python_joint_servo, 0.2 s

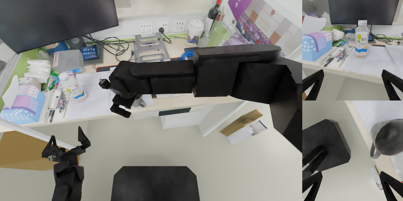R joints -62 1 95 -85 -65 -19 82, 467 101 173, 0 -1 -100, 93 -37 0, 99. L joints -28 -3 15 90 12 5 26, 375 365 98, 93 37 0, 37 -93 0, 99. Torso joints 20. Base. Camera 220 24 629, 50 0 -86, 0 -100 0
right.servo_j([-1.081, 0.023, 1.661, -1.485, -1.133, -0.327, 1.439])
right.gripper.move(0.099)
left.servo_j([-0.481, -0.045, 0.261, 1.578, 0.215, 0.079, 0.448])
left.gripper.move(0.099)
torso.move(0.020)
base.move(0.000, 0.000, 0.000)

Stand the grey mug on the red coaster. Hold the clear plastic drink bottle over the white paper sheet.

left.gripper.move(0.100)
base.move(0.010, 0.003, -0.005)
